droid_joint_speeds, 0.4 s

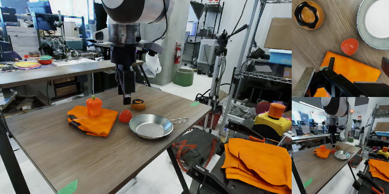R joints 10 36 -3 -104 1 139 -54, 637 83 86, -2 -1 -100, -87 50 2, 82. Camera 257 421 300, 60 -70 -37, -74 -67 6

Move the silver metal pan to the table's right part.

[-0.10, -0.21, -0.01, -0.40, 0.01, 0.19, -0.13, 0.07]
